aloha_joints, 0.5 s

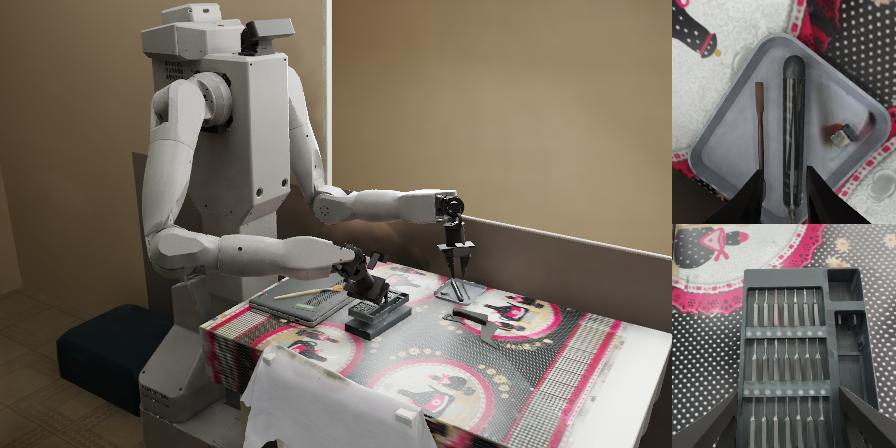R joints -26 -36 47 92 -1 -28 58, 531 -45 69, 4 63 -78, 100 -7 0, 60. L joints 19 5 1 -81 -80 33 89, 645 252 64, 19 -10 -98, -81 -58 -10, 27. Camera 1354 -1455 888, -53 78 -34, 83 56 0
[0.338, 0.085, 0.025, -1.408, -1.393, 0.579, 1.550, 0.30, -0.447, -0.631, 0.823, 1.605, -0.020, -0.488, 1.007, 0.67]

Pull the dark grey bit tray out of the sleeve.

[0.311, 0.071, 0.008, -1.455, -1.362, 0.542, 1.556, 0.30, -0.433, -0.678, 0.806, 1.628, -0.033, -0.480, 1.012, 0.53]
